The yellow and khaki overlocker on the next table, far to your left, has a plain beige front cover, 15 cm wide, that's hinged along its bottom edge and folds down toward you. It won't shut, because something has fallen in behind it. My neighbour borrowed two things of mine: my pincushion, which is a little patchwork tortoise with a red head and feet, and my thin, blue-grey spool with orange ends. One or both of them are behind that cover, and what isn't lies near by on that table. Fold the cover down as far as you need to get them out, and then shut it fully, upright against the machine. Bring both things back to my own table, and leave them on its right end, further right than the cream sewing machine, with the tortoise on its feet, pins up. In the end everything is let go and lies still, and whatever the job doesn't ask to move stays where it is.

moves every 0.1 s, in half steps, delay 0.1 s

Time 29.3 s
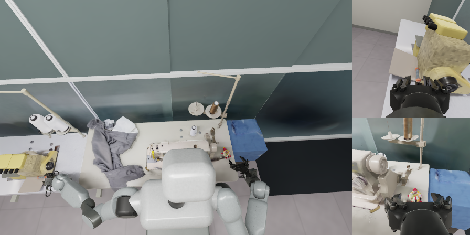C560 R600828356479558578596500526086e584774211 L255851321418555516502475597038e390794262

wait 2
L498504502493504505500
L497510506486508510500
L496518510477512514495
L492518513472516520495
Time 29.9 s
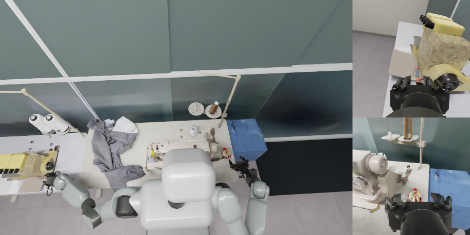C560 R600828356479558578596500526086e584774211 L254852322415551515508484598037e389794263

L493520517470518519493
L494522513470516519500
L492518513477512516500
L494518509480510511500
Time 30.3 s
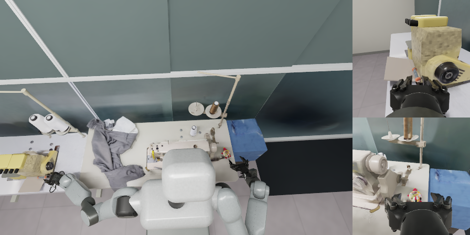C560 R600828356479558578596500526086e584774211 L253856325410541516520506598030e387792265

L491514507489506506500
L487512504
L486514502
L486512502
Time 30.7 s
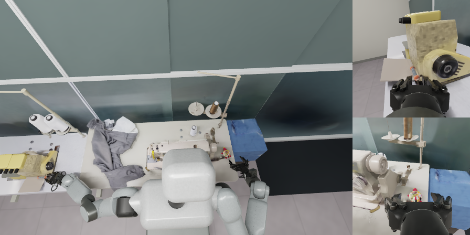C560 R600828356479558578596500526086e584774211 L251859326410540516522511597030e386791270

L486514502
L486514502
L490508500
L496502497
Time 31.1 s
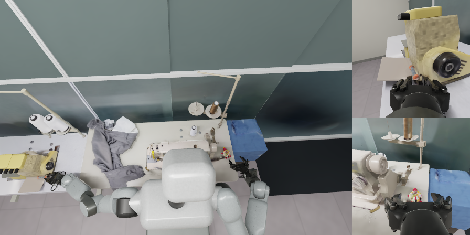C560 R600828356479558578596500526086e584774211 L249862327410540516522511597030e384790275

L496496499
L498496500
L498496500
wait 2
L496498499
L496500497
L498500498498500500470
